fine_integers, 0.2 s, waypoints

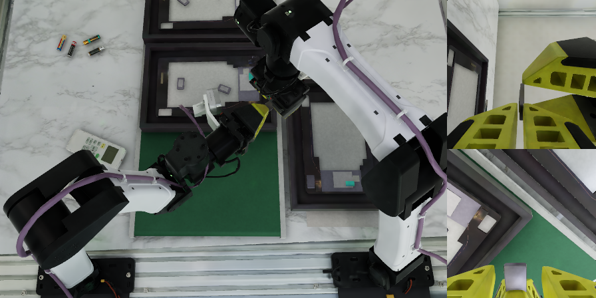R 314 -90 160, -2 0 -100, -78 -63 2, 35. L 299 -69 151, 63 -78 -3, 1 -3 100, 3. Camera -1 -2 856, 30 2 -95, -2 -100 -3
31365,-9025,16022,28229,-13540,-262,3502,29898,-6900,15120,15360,5343,5377,294

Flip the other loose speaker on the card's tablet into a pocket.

31365,-9025,16021,28330,-13542,-158,880,29900,-6905,15117,15354,5379,5342,0
